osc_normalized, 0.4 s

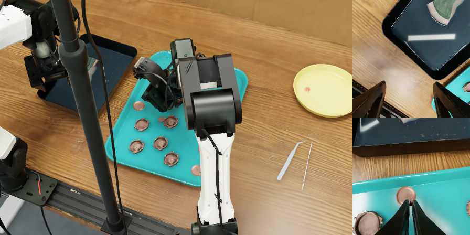R 335 59 45, 5 69 -72, 100 -8 -1, 2. L 221 243 143, 9 8 -99, 67 -74 0, 58. Camera -343 -303 999, 55 22 -81, 38 -93 0

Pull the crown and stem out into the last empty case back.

[0.000, 0.000, -0.018, 0.002, -0.001, -0.005, 1.00, -0.017, 0.070, 0.000, 0.020, -0.031, -0.083, -0.23]
